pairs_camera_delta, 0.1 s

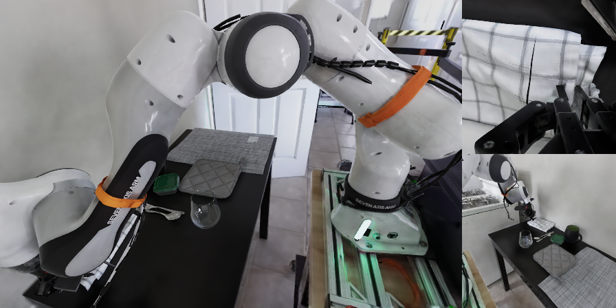R -389 286 551, -12 63 76, -9 76 -64, 10. Camera 553, -5 -84 -54

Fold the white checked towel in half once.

position x=+18 y=-42 z=-16 rotation rx=-11.5 ry=+0.3 rz=-0.5 grip=-10
